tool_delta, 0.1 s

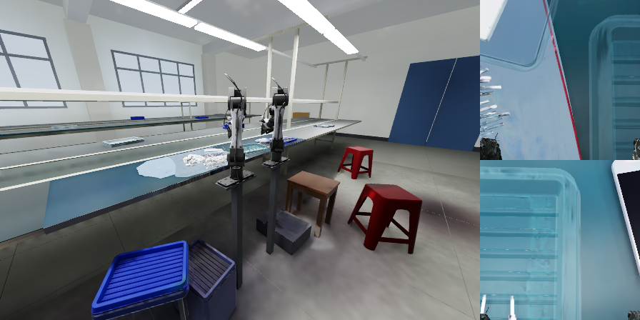R 207 235 1409, -36 78 51, 83 1 56, 54. L -59 232 1253, -34 80 49, 83 2 55, 56. Camera 371, 0 32 95, 100 0 0

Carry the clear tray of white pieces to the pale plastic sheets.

R500500500500500500499 L511512504500504497494
